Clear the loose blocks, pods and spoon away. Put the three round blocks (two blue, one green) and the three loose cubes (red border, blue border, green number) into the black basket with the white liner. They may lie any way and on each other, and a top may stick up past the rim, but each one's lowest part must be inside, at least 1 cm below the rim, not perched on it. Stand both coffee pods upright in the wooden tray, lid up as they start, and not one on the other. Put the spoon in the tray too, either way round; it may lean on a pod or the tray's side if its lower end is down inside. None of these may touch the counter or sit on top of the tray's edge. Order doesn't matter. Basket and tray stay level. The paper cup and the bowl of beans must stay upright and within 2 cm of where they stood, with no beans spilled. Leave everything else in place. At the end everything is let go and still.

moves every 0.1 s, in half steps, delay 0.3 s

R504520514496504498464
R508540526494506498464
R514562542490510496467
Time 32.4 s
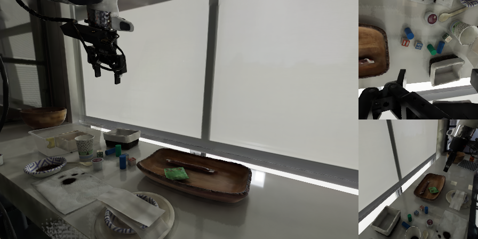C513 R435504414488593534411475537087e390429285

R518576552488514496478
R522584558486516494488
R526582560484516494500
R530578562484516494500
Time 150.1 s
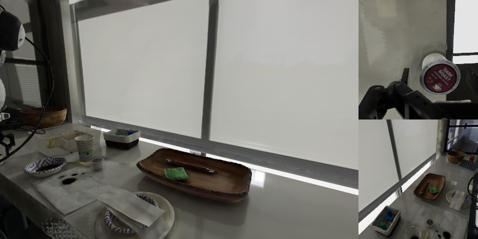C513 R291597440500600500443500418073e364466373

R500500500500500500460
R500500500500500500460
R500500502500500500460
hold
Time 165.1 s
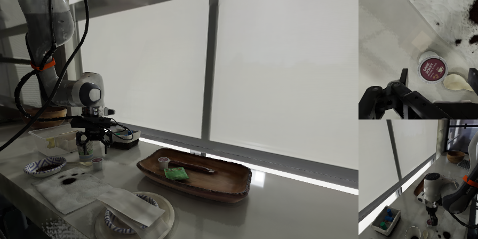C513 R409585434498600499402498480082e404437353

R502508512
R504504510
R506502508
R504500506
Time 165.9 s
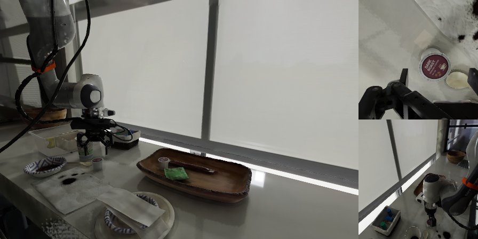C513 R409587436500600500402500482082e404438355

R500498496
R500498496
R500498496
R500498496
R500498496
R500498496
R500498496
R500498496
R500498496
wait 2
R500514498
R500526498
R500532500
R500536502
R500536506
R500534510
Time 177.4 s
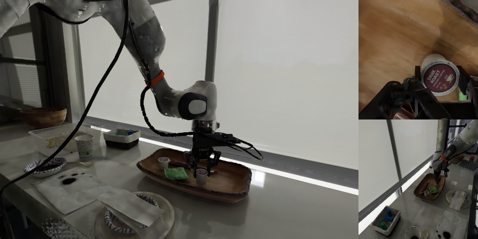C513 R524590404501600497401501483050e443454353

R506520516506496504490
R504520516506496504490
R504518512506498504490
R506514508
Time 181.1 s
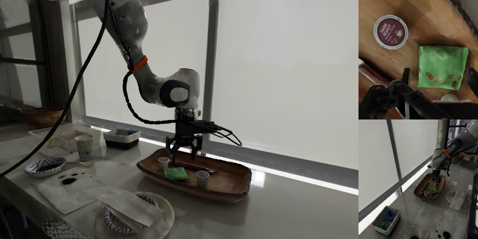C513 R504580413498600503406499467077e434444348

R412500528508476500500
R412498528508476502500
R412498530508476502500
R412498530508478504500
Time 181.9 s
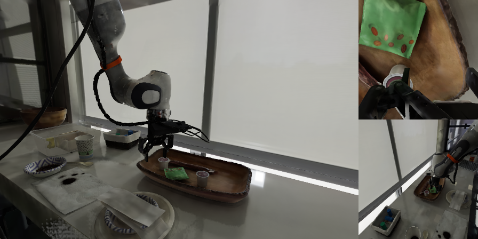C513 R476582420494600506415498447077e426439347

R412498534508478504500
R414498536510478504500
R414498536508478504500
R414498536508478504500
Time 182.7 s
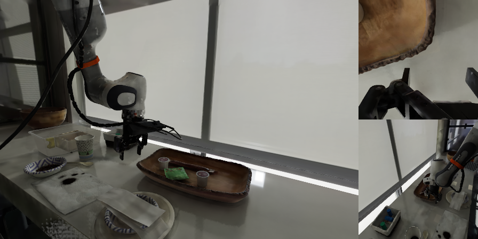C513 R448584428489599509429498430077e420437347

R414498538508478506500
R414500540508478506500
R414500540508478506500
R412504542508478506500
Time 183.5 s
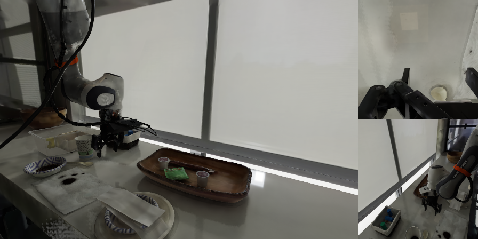C513 R420584435483598509446498416077e414437350

R446518542506486506500
R452520544506486506500
R452520546506486508500
R462518544504490506500
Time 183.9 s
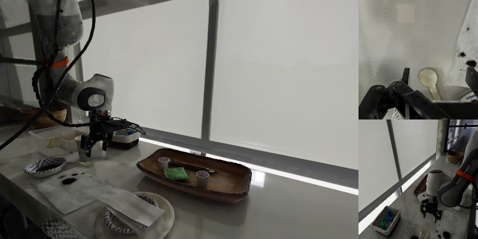C513 R408585437481598509453499411077e413438352

R470522542504492506500
R476524540504494506500
R478526538504494506500
R480524538504494504500
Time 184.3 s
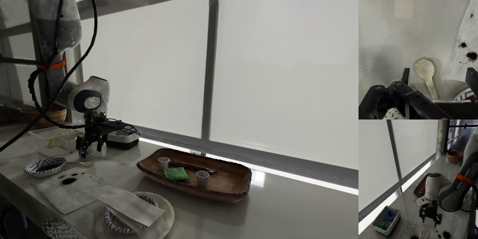C513 R401587439479597508458498409077e412439355

R482522538504494504500
R482520538506494504500
R484520536506494504500
R486520534504496504500
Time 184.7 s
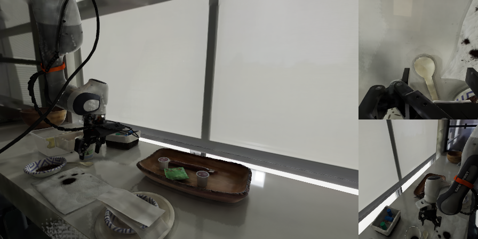C513 R399590439478597508460498408077e413441357

R488516534504496504500
R492512534
R494508532
R496506532
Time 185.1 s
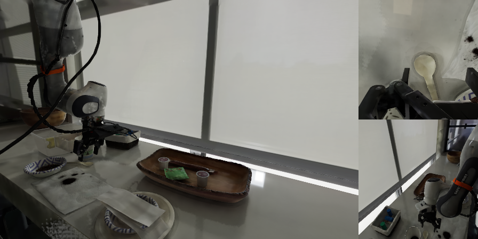C513 R397592440477597508461498408077e413443359

R496506530
R496506526
R498506518
R500504508
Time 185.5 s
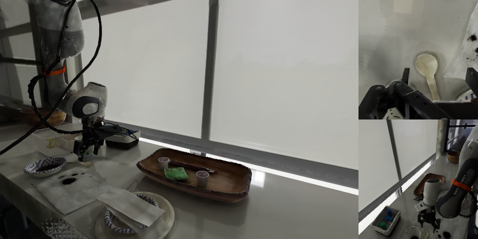C513 R396592442476597508462499408077e413444360

hold
hold
R502496496
R502496496
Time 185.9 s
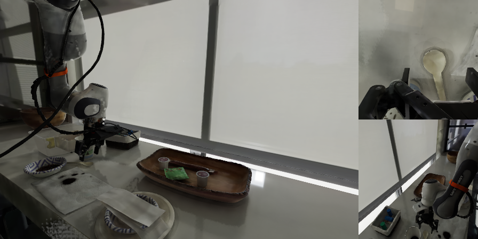C513 R396593445475596509463499407077e414445362

R500496496
R500498496
R500498496
R500498496
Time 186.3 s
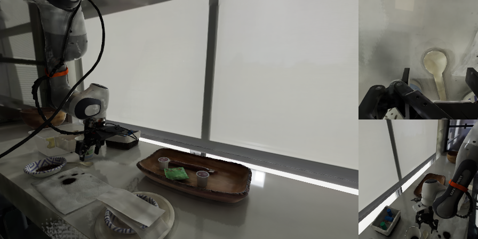C513 R396593445475596509463499407077e415445362

R500498496
R500498496
R500498496
R500498496
R500498496
R502498496
R502498496
R502496498
R502496498
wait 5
R498506502500502500482
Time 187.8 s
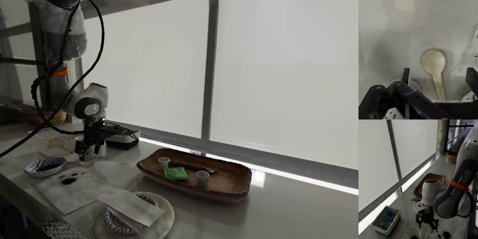C513 R396593444475596509463500407077e414445361

R496512504500502500482
R496516504500502500485
R494520506
R492526508
R492528510
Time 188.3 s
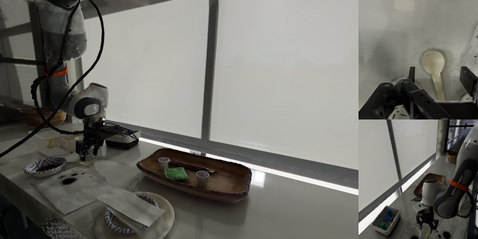C513 R396593444475596509463500407062e414445361

R490532510
R488534512
R490532514
R490532516
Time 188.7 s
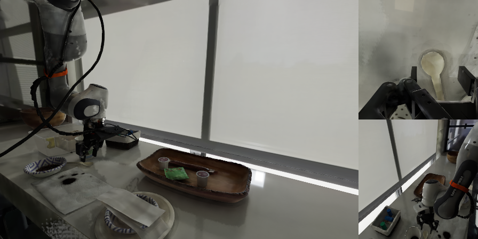C513 R396594444475596509463500407059e415446362

R490532518
R492532520
R492534520
R494536520
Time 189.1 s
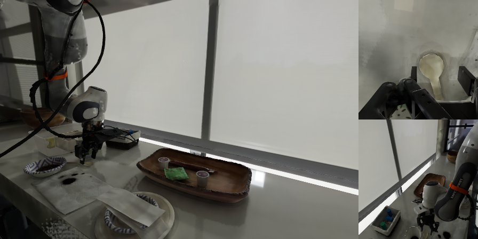C513 R395597443475596509463499407059e415447363

R494534520
R494534520
R496536520
R496534520
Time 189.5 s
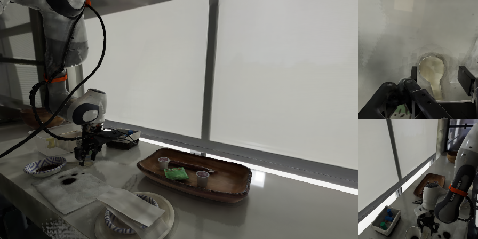C513 R394599443476597509463499407059e415448365

R496536518
R496536518
R496536518
R496528518
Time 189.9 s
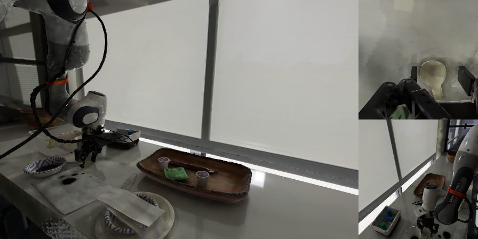C513 R394601443475596509463499407059e416450366

R496526516
R496526516
R496526516
R496526516
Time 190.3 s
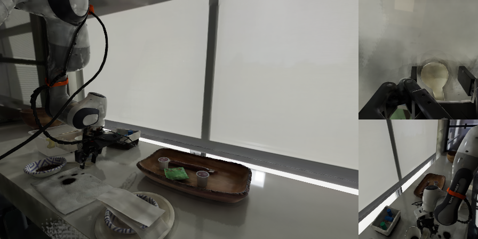C513 R394602444476596510463500407059e416451367

R496526514
R496526514
R496526514
R500500500
R500500500
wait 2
R500498502500500500460
R500496502500500500460
R498492502500500500460
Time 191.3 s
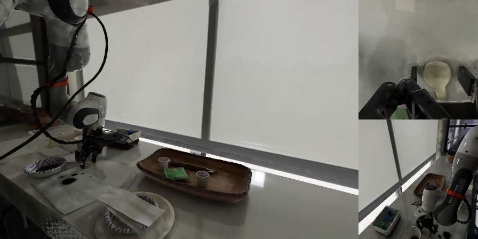C513 R394602445476597510462500407059e415451367

R498488498500500500460
R498490498500500500464
R498490498500500500464
R498490498500500500464
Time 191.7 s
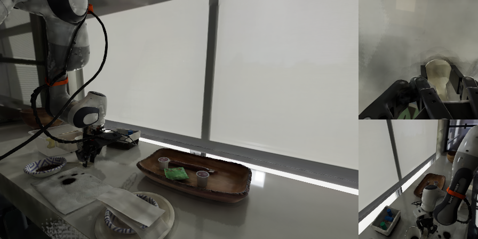C513 R394602445476597510462501407036e415451367

R498490498
R508470496
R518448494
R536426490
R552410482
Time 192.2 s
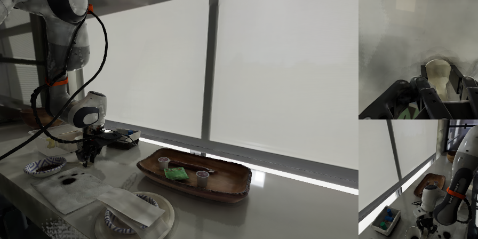C513 R394601445476597510462501407036e415450367

R564412476
R568418470
R566434468
R556448470
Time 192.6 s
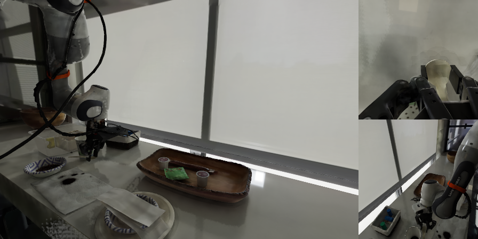C513 R399593447477597511461501408036e416446362

R544460472498496504490
R524474478498496504490
R518480480498496504490
R514484482500496504490
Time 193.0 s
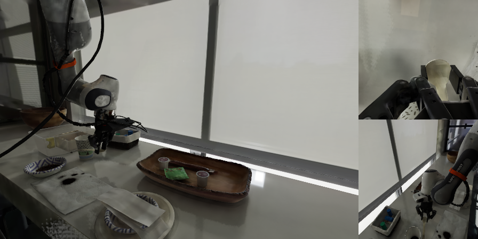C513 R410584445478597511461501408036e417441355

R516484484500496504490
R516484484500496504490
R516484484500496504490
R514484486500496504490
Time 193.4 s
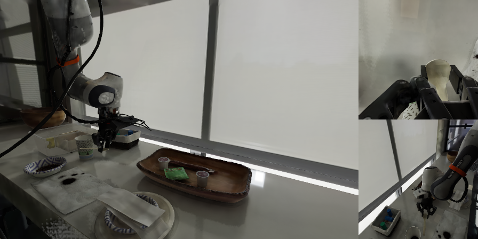C513 R414582444478597510461501408036e417440353

R514484486500496504490
R512484488500496504490
R506486488500496504490
R502488490500496504490
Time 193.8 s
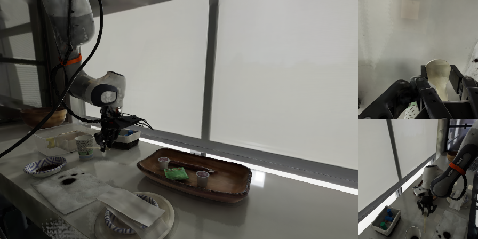C513 R417581443478597510461501408036e418439352

R498490490500496504490
R498490492500496504490
R498490492500496504490
R498490492500496504490
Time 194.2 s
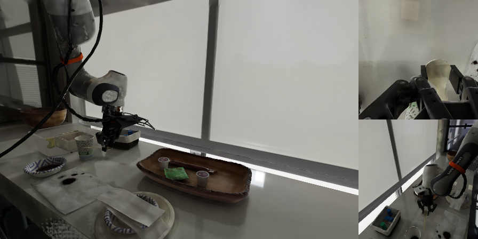C513 R419580443478597510461501408036e418439351

R498490492
R500494494
R498496496
R498500496
R498502496
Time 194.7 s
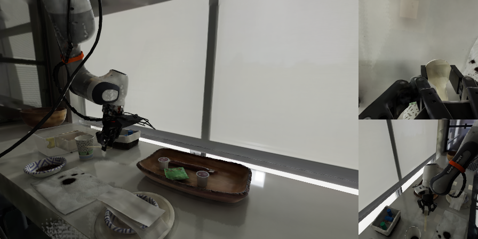C513 R419579442476597510462500407036e418438350

hold
hold
hold
hold
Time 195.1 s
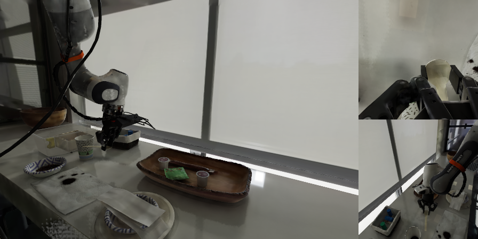C513 R418579442476597510463500407036e417438350

hold
R524500498
R548500492500502500490
R574500486500504500490
R590500480
R596500480500506502490
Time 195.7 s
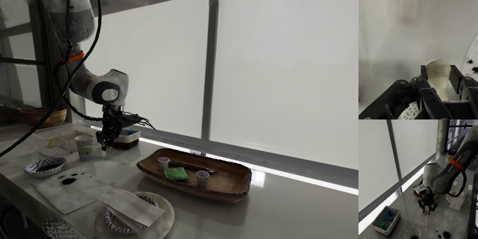C513 R420579441476597510462500407036e418438350

R596500482
R594498486500504502490
R592498488498504502490
R590500490
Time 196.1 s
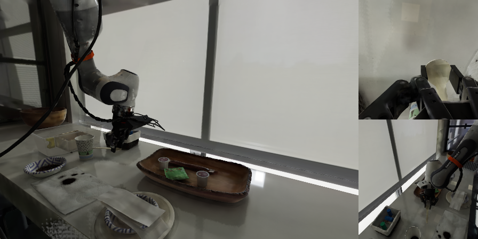C513 R432579438477597511460501408036e421438348

R592502490498504502490
R594506490
R596510490498504502490
R598514492
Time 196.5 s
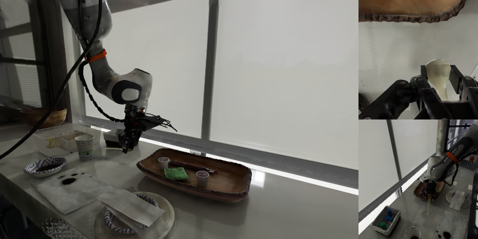C513 R446578434477597512457501410036e424438346

R598516492498504502490
R600518492
R600518492498504502490
R602518492
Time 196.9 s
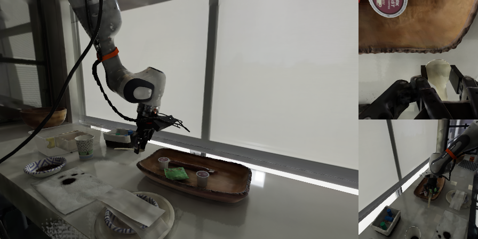C513 R460577431477597513455501411036e428439344

R604518492496502500490
R604520490496502500490
R606520490
R606522488496502500490
